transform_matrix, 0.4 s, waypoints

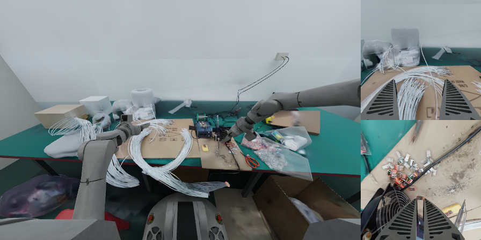R 455 -291 57, 29 34 -89, -76 65 0, 14. L 499 318 181, 94 1 -35, 1 -100 0, 118. Base. Camera -119 23 573, 86 1 -50, 0 -100 -1
right matrix: -0.585 -0.757 0.291 0.455 -0.677 0.653 0.339 -0.291 -0.447 0.001 -0.895 0.057; gripper: 0.014
left matrix: 0.345 0.006 0.938 0.499 0.000 -1.000 0.007 0.318 0.938 -0.002 -0.345 0.181; gripper: 0.118
base: 0.000 0.000 0.000

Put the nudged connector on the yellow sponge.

right matrix: -0.722 -0.589 0.362 0.396 -0.526 0.808 0.264 -0.279 -0.448 0.000 -0.894 0.094; gripper: 0.010
left matrix: 0.346 0.007 0.938 0.499 -0.001 -1.000 0.008 0.318 0.938 -0.003 -0.346 0.181
